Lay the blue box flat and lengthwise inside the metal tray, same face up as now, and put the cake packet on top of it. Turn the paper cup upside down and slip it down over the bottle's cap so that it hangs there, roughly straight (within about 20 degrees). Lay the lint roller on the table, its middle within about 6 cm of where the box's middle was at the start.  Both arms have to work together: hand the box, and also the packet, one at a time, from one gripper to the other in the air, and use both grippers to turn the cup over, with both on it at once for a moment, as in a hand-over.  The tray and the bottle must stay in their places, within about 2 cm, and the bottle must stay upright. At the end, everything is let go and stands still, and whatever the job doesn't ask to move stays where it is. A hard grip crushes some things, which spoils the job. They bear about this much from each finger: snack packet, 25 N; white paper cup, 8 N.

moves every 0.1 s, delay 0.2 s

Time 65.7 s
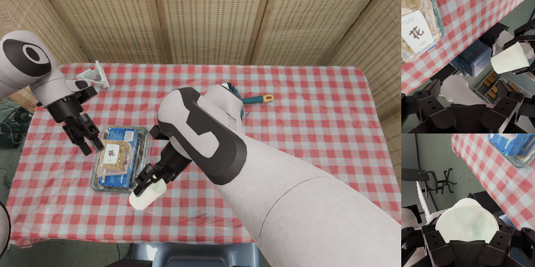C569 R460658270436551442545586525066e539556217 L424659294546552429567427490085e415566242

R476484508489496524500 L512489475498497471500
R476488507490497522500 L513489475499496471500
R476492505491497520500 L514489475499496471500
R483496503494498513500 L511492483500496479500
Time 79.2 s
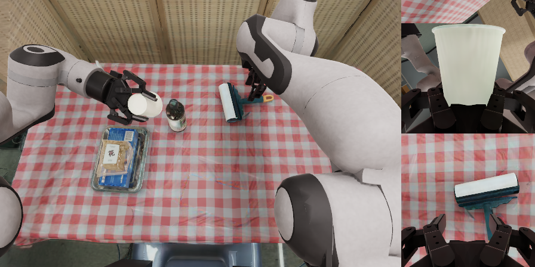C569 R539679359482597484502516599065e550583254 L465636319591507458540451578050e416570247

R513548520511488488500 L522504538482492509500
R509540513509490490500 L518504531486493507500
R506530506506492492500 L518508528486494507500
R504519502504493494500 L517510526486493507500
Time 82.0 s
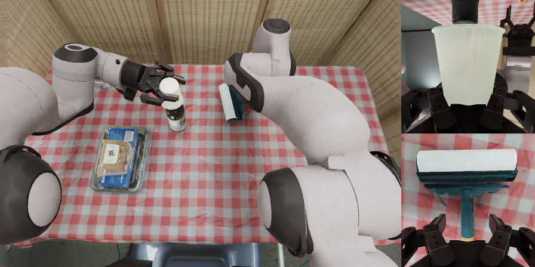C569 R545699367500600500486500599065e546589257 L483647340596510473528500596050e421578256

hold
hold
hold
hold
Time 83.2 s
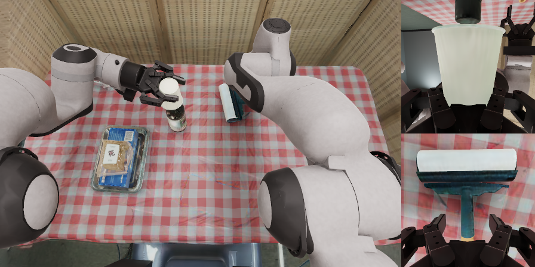C569 R545699367500600500486500599065e546589257 L483646339596511473527500596050e421577255

R503534502 L500523501
R501536503 L500524502
R500535504 L500525502
R499528505 L501525502
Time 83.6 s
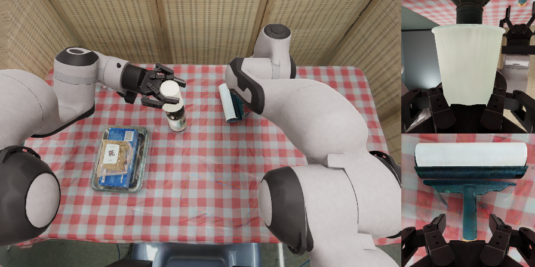C569 R547702366500600500485500599065e546589258 L483649339596511474526502597050e421577256

R499521506 L501524502
R499514506 L501518502
R499509507 L500517502
R499507507 L500516503
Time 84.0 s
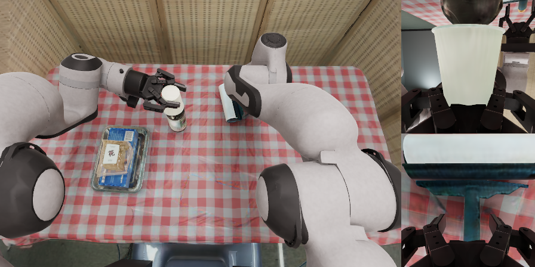C569 R547710366501600499484501599065e546593260 L483655339596510474526502597050e421580258

R500507507 L500516503
R500507507 L500513503
R500507507 L500514503
R500507507 L500514504
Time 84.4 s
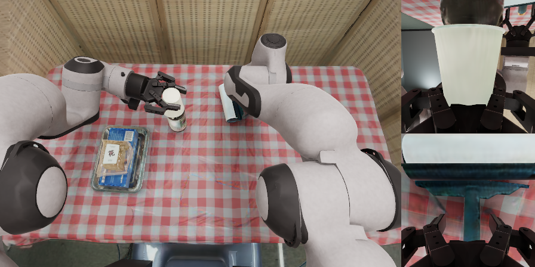C569 R547710366501600499484501599065e546593260 L483658338596510474526502597050e421581259

R500507506 L500515504
R500505505 L500514504
R499503503 L500514504
R499500501500500500460e505501501 L500512504
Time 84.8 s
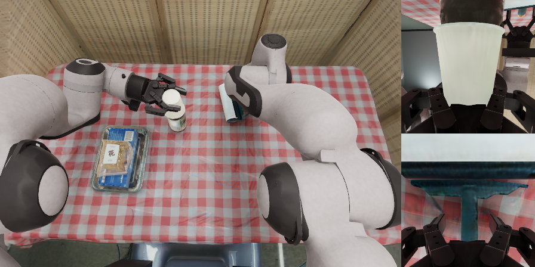C569 R547712367500600500484500599065e547594261 L483660338596510474525502597050e421582259

R499498500500500500460e505499500 L500510504502502500500
R500497499500500500460 L500508504502502500500
R501498498500501500460 L500508504502502500500
R500498497499501500469 L500507504502502500500
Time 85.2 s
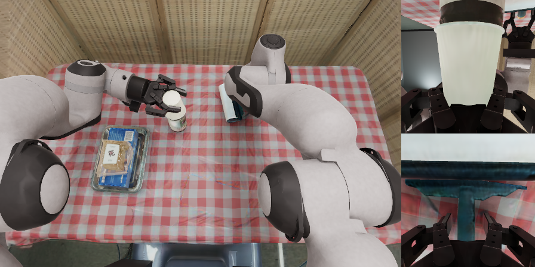C569 R547713368500600500483500598038e548596261 L483662338596510475525502597050e421583260

R499499497499501500475 L500507504502502500500
R498499497499501500475 L500507503502502500500
R499499497499501500475 L500506502
R500499497 L500503500
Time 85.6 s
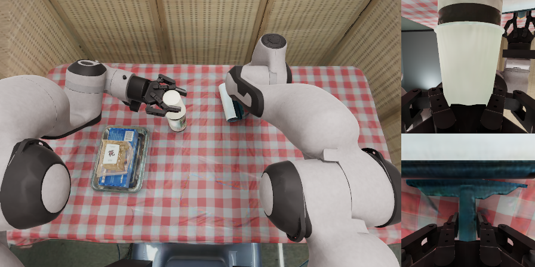C569 R547712368500600500483500599025e549596261 L483662339596510475525501597050e421583260

R500499497
R501499497 L499499497
R501499497 L499499497
R501499497 L499499496
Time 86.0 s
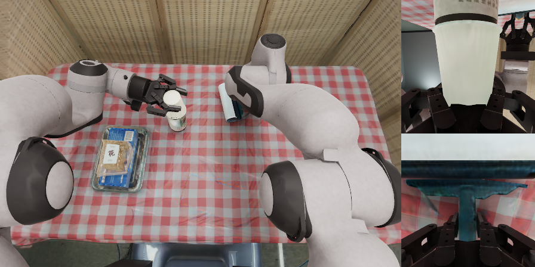C569 R547712368500600500484500599025e548596261 L483664340596510474526500597050e421585262

R501499498 L500499497
R501499498 L500499498
R500499498
hold
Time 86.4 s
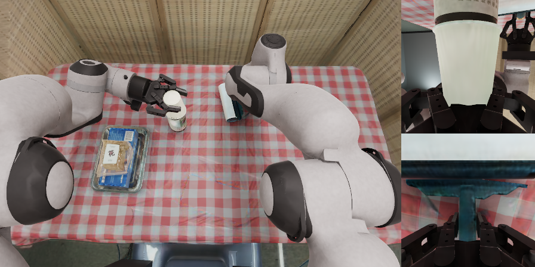C569 R547712368500600500484500599025e549596261 L483664340596510473527500596050e421585262

hold
hold
L499499499500500500535
L499499499500500500535
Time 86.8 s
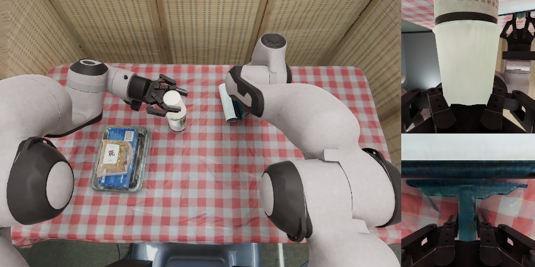C569 R547712368500600499484501599025e549596261 L483664339596510473527500596050e421585262

L499500499500500500534
L499500499500500500522
L499500499500500500510
hold
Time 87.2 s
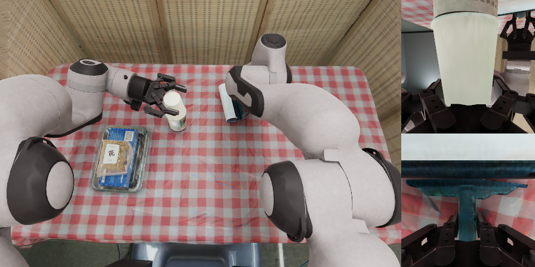C569 R547712368500600499484501599025e549596261 L483663339596510473527500596074e421585262

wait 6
R500494500 L496498501
R500490501 L491496502
R500476499 L483486505
R499464496 L475476507
R496458476 L473467509
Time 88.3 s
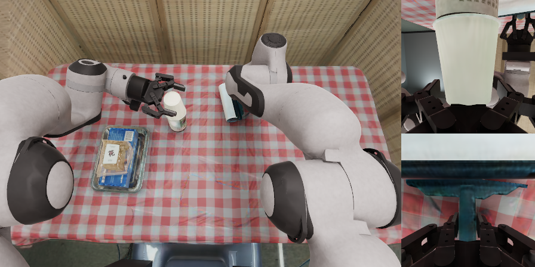C569 R547711367500600499484501599025e549594261 L482663339596510473527500596085e421585261

R492456457 L473461509
R490465444 L481468507
R490475440 L488477505
R490483443 L493486503497500501500
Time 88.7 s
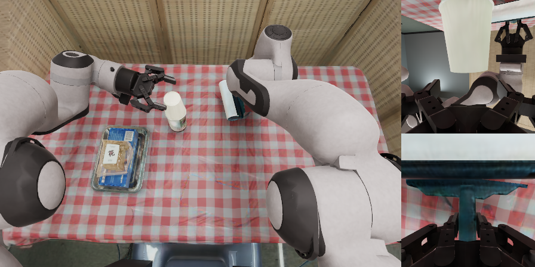C569 R546700362500600499484501599025e548586255 L475655341596510473528498596085e419583260

R494492459 L497494502497500500500
R494495462 L498497502497500500500
R494496463 L498499503497500500500
R493496459503501500490 L498499503497500500500
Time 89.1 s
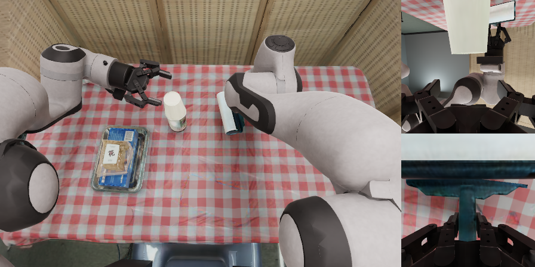C569 R543694346500600497483503599025e548572244 L473650342596511473528498596085e418581258

R494496468503501500490 L498499503497500500500
R493495466503501500490 L498499503497500500500
R493495464503501500490 L498499503
R492496460503501500490 L498499503
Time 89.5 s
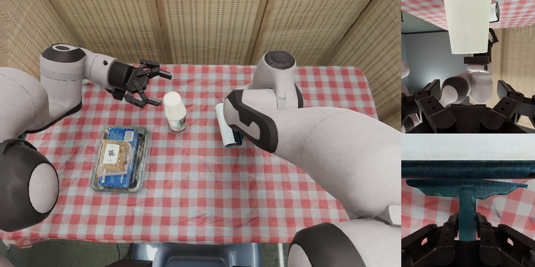C569 R542694334500600497483503599025e547566237 L473650342596511473528499596085e418581258

R494496470 L499500502
R493497468503501500490 L500501502
R493498467503501500490 L501502501
R492499462503501500490 L501502501
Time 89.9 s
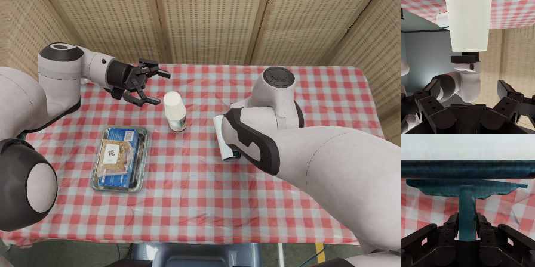C569 R540694322500600497483503599025e547561229 L472649342596511473528500596085e417581258

R493499471503501500490
R493500469503501500490
R493501468503501500490
R492503464503502500490
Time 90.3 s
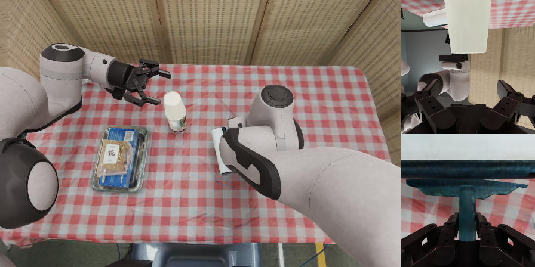C569 R538695312500600497483503598025e547558223 L472650342596510472528500596085e417582259

R493502473503501500490
R493505473504501500490
R493509472504501500490
R492514469504501500490
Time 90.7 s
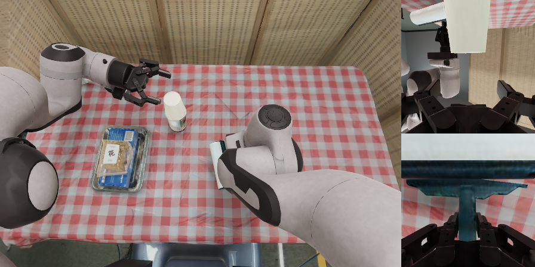C569 R536697299500600497483503599025e546555216 L472650343596510472528500596085e417582259

R493511477503501500490
R495516486503501501490
R496520496503501501490
R497520503503502501490
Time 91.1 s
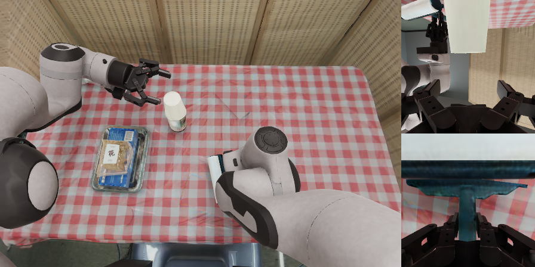C569 R534702288501600497483503599025e546554214 L472650343596510472528500596085e417582259

R497521507502502501490
R497522511
R497522513
R497519514
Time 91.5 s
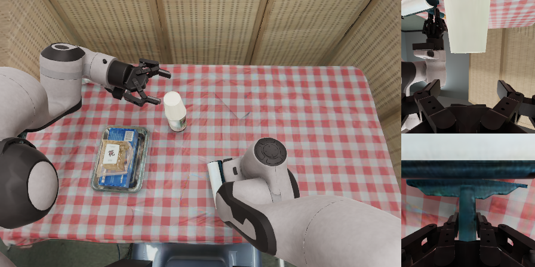C569 R534706285500600498483502599025e546554215 L472650343596510472528500596085e417582259

R497516514
R497512515
R497509516
R497508516
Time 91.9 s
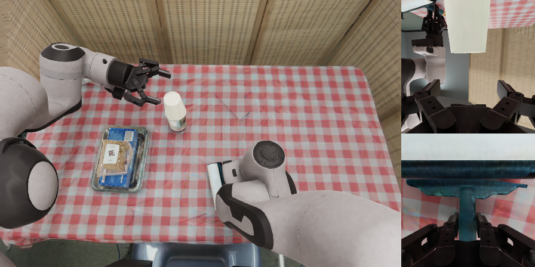C569 R534709284500600498483502599025e545556218 L472650343596510472528500596085e417582259

R497508516
R498508514502501500540
R499507510501500500540
R500505506500500499540
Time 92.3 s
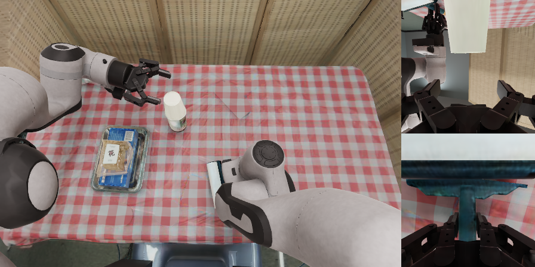C569 R534710286500600499484500599025e545556219 L472650343596510472528500596085e417582259

R501503502500500499529
R502500500500500500517
R501498498
R501497498
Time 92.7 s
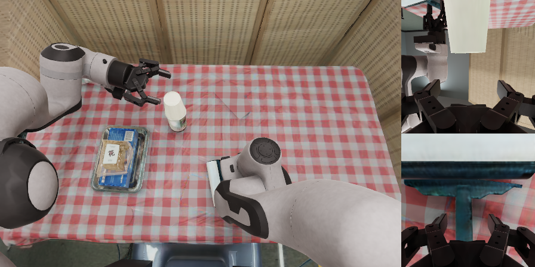C569 R533712289500600500484500599062e545558223 L472650343596510472528500596085e417582259

R501497498
R501497498
R501497498
R501497498
R501497498
R501497498
R501492498
R501487498
R501474497
R500463496
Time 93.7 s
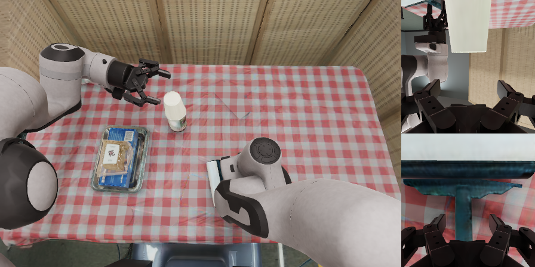C569 R533711289500600500484500599064e545558222 L472650342596510472528500596085e417582259

R500457494
R499456494
R499462492
R499474492
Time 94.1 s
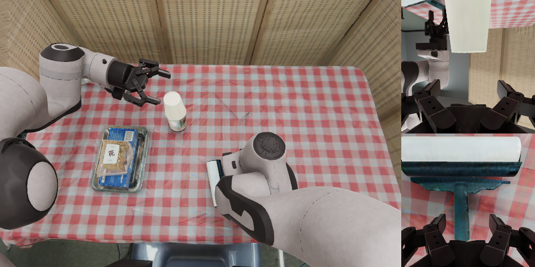C569 R534703290500600501484499599064e545555216 L472650342596510472528500596085e417582259

R499481491
R498485492
R498487493
R498487494
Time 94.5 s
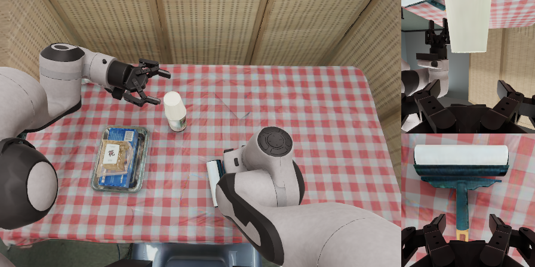C569 R534695290500600502484498599064e546552207 L472650342596510472528500596085e417582259

R498487494
R498488494
R498488495
R498488495
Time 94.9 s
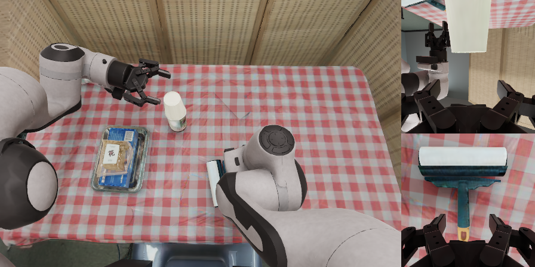C569 R534692289500600501484499599064e546551204 L472650342596510472528500596085e417582259

R498489495
R498492495
R498494495
R498496495
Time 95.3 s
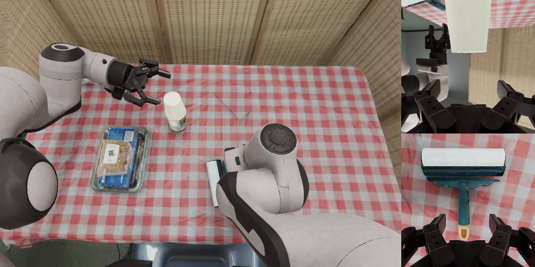C569 R534690289500600501484499599064e547551202 L472650342596510472528500596085e417582259

R498497495
R498497495
R498497496
R499497498
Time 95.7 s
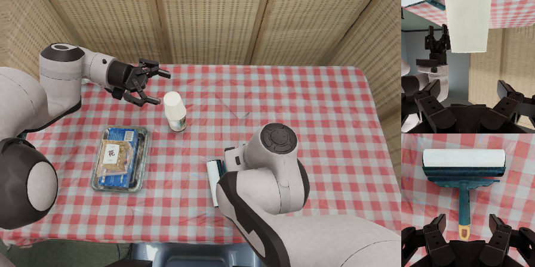C569 R534689289500600501484499599064e547551201 L472650342596510472528500596085e417582259

R500498499
hold
hold
hold
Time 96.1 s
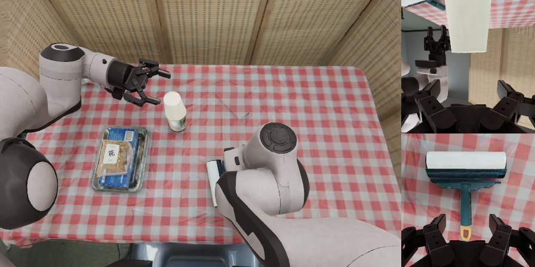C569 R533689288500600500484500599064e547551200 L472650342596510472528500596085e417582259

hold
hold
hold
hold
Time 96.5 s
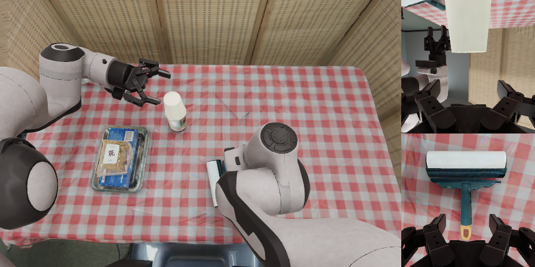C569 R534688288500600500484500599064e547551199 L472650342596510472528500596085e417582259

hold
hold
hold
hold
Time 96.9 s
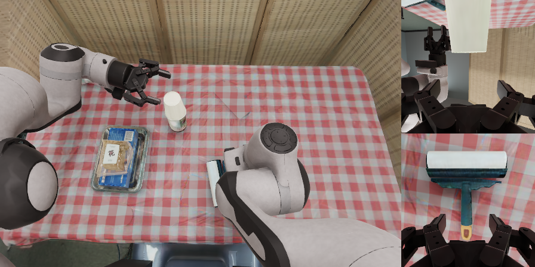C569 R534689288500600500484500599064e547551199 L472650342596510472528500596085e417582259

hold
hold
hold
hold
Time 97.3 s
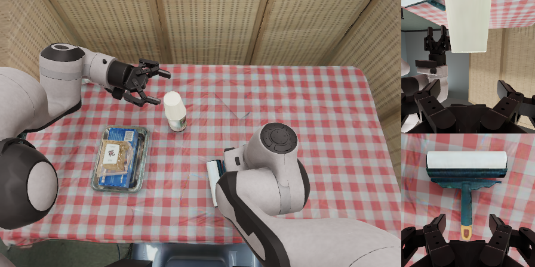C569 R534689288500600500484500599064e547551199 L472650342596510472528500596085e417582259

done
